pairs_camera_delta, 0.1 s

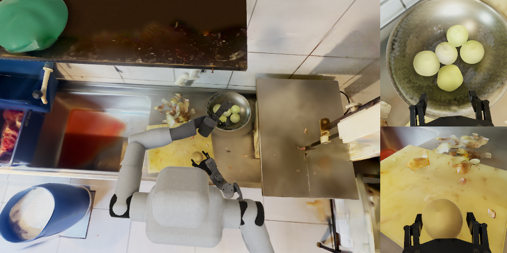R 46 173 1244, -57 -60 57, 80 -57 20, 71. L 161 -44 1250, 35 -18 92, 77 61 -17, 72. Camera 1550, 0 -31 -95

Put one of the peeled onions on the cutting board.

R: position x=+0 y=+0 z=+0 rotation rx=+0.0 ry=+0.0 rz=+0.1 grip=+1 | L: position x=+14 y=+2 z=+16 rotation rx=+0.0 ry=-0.3 rz=+0.0 grip=+1
